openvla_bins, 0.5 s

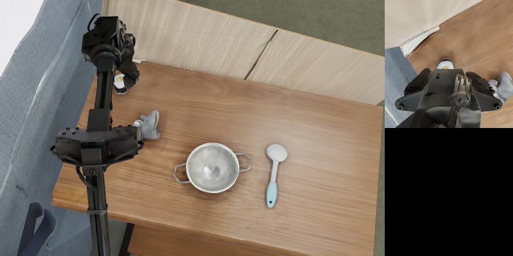R -141 -106 949, -1 38 92, 77 60 -23, 55. Camera 883, 0 -42 -91

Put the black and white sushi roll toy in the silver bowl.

127 127 129 128 128 128 253
